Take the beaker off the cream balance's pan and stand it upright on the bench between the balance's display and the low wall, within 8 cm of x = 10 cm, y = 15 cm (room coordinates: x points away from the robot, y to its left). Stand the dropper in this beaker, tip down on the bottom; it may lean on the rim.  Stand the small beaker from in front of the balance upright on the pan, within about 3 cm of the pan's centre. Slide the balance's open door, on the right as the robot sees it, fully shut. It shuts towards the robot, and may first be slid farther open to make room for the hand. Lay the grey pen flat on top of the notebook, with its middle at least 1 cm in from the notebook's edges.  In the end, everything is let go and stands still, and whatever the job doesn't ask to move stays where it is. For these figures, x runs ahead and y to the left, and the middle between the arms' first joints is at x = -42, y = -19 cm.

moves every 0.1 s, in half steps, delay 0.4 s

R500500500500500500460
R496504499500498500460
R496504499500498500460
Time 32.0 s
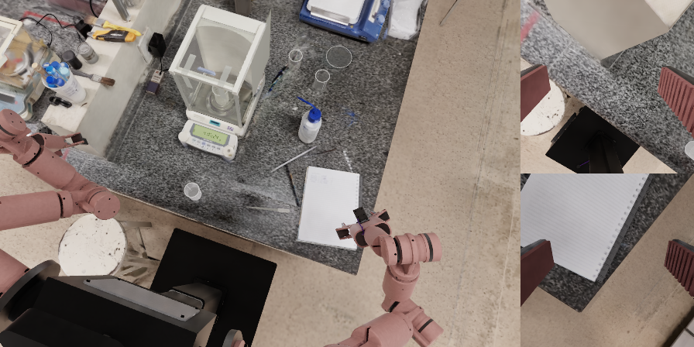C574 R568758286510594532592479534082e581730228 L352758344508595531592482534081e384725299

R497504499499500503470
R497504499499500503485
R497502499500500500495
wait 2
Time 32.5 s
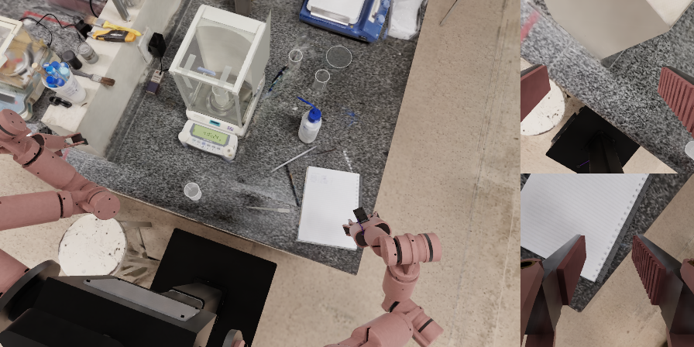C574 R568758286510594532592479534033e581730228 L352758344508595531592482534081e384725299

hold
hold
hold
hold
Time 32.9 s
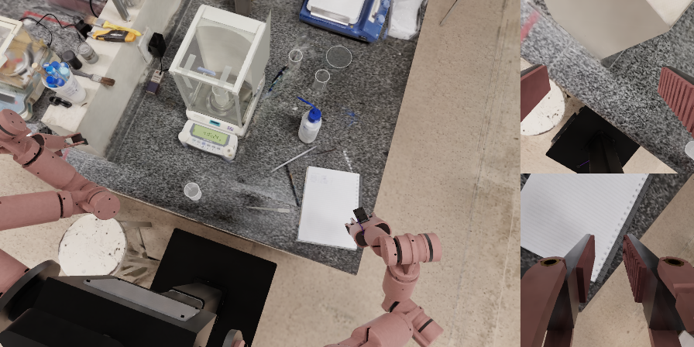C574 R568758286510594532592479534023e581730228 L352758344508595531592482534081e384725299

hold
R497500503501502502500e499500503
R489504517501508508500e492502507
R482508534501516515500e484504514
R472510548503522520500e478506521
R464514560502528525500e471506525
R458522572499536528500e465506532
R453530576497540529500e460504536
R447538583495542527500e453504540
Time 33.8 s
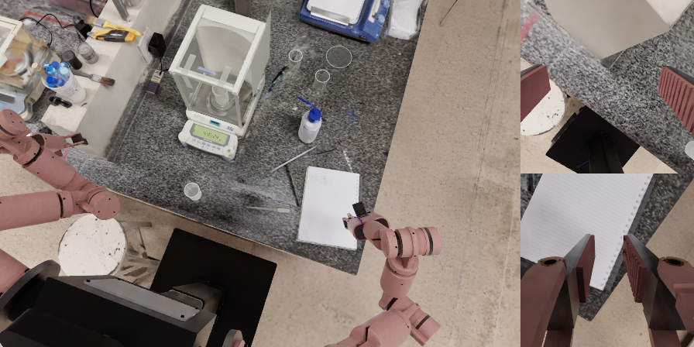C574 R565759291505594533596486526023e578731230 L352758344508595531592482534081e384725299

R440548583492542524500e447500542
R436556578490542520500e443496543
R432564573488544515500e439492545
R430570567487542507500e438486545
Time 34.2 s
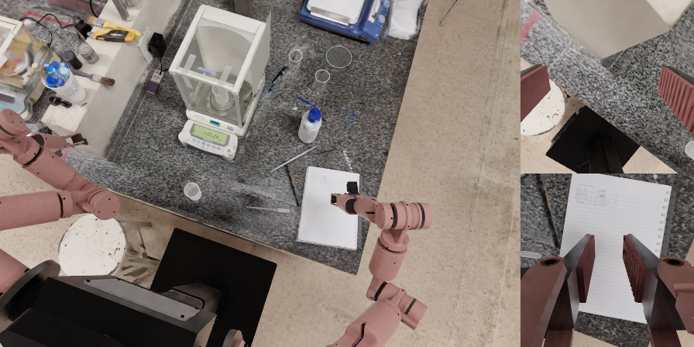C574 R556765307495594532600506496023e570732237 L352758344508595531592482534081e384725299

R434570559489538500500e435480544
R438568552491534493500e434478542
R446564545495530487500e436474540
R455554539500526483500e438472535
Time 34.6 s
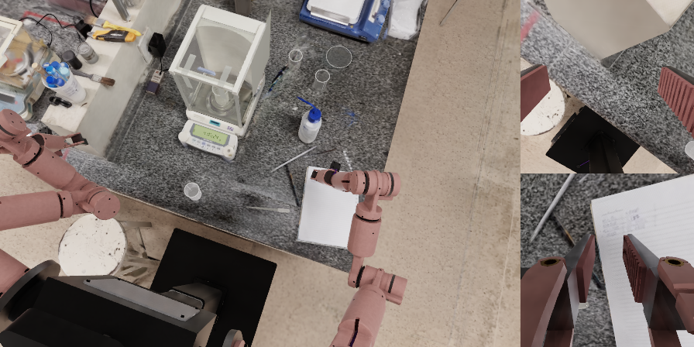C574 R543778324493596528591518462023e558730247 L352758344508595531592482534081e384725299

R468544535503522478500e440470530
R480536533508518474500e442468527
R486524533512514474500e448472521
R493510534513508476500e453472517
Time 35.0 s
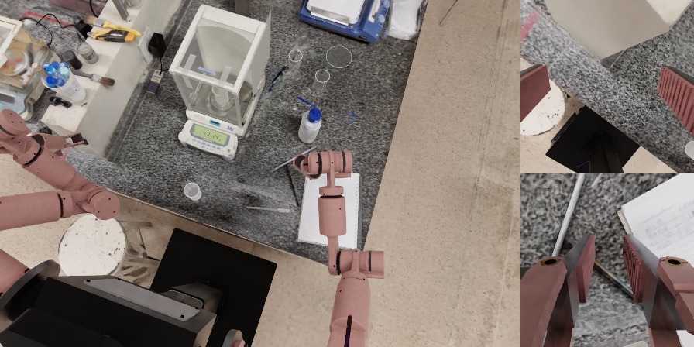C574 R532793335506597524578510438023e545726255 L352758344508595531592482534081e384725299

R497500533514504480500e459474515
R502494529515504482500e467480509
R503492527514502485500e471480508
R501492521511500488500e479484505
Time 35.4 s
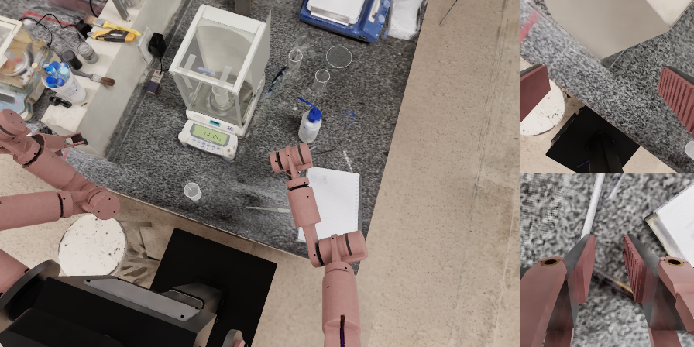C574 R528799343528592528570501428023e533719261 L352758344508595531592482534081e384725299

R502494512506500494500e486490503
R499498504e494498500
hold
hold
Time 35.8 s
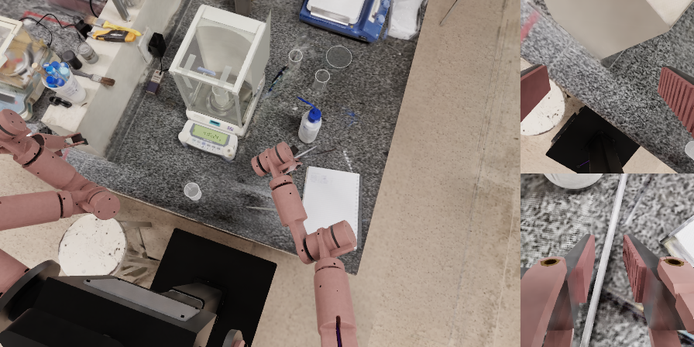C574 R529799349540584537568500426023e526715263 L352758344508595531592482534081e384725299

hold
hold
hold
R500504500
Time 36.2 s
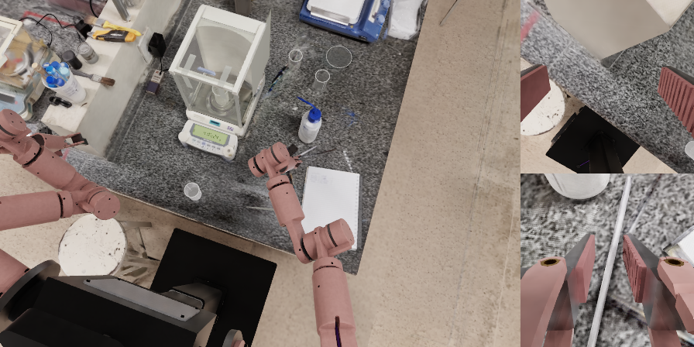C574 R529798350541583538568500426023e525714263 L352758344508595531592482534081e384725299

R500506500
R499504498
R499504498
R500504500
R502504499
R502506499
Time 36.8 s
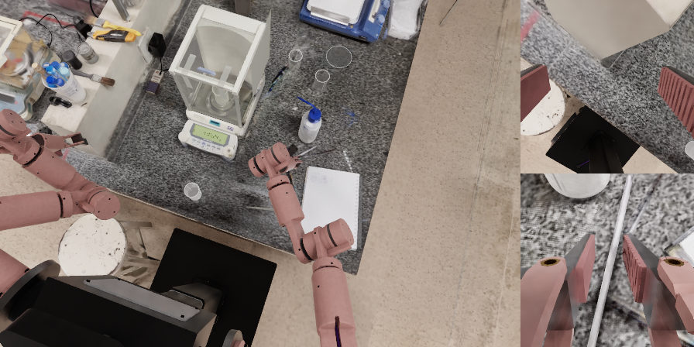C574 R529798351541582538568500426023e525714263 L352758344508595531592482534081e384725299

R500506500
hold
R500502500
R500504500
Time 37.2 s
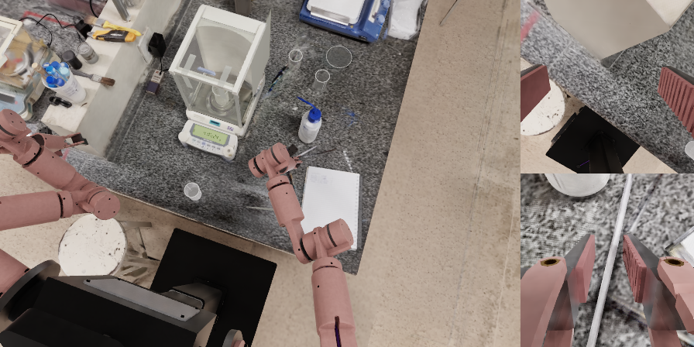C574 R529799351541582539568500427023e525714263 L352758344508595531592482534081e384725299

R500504500
R500504500
R500506500
R500506500
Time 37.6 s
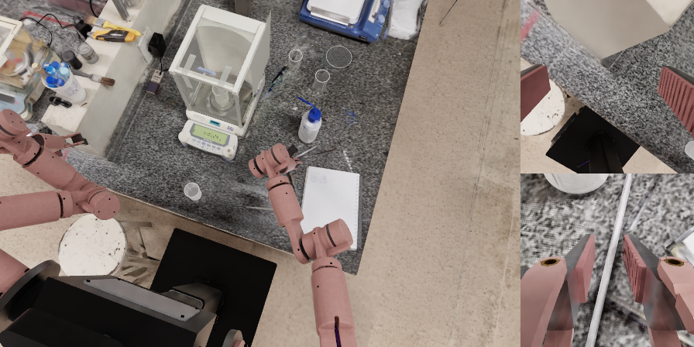C574 R529800350541582538568500427023e524714263 L352758344508595531592482534081e384725299

R499504498
R499504498
hold
R500504500
